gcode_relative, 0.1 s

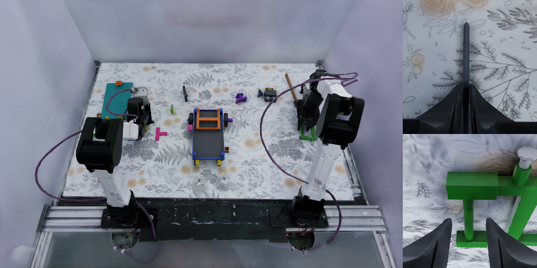R 374 -395 20, -2 0 -100, -11 -99 0, 32. L 444 287 24, 85 3 -52, 4 -100 0, 5. Camera -194 36 937, 50 1 -86, 0 -100 -1

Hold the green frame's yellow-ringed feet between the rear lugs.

T1 G91 G1 X0.5 Y-0.2 Z0.0 A0.0 B0.0 C0.0 S32.7
T2 G91 G1 X0.0 Y0.0 Z0.0 A0.0 B0.0 C0.0 S0.0
